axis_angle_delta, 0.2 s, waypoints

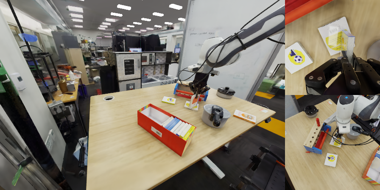R 569 26 102, 0 0 -100, -99 -10 0, 13. Camera 241 647 406, 77 -46 -45, -50 -86 2

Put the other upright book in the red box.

position: 0.1 -0.1 5.3; rotation: -0.79 0.52 0.32 0.4; gripper: 0.0
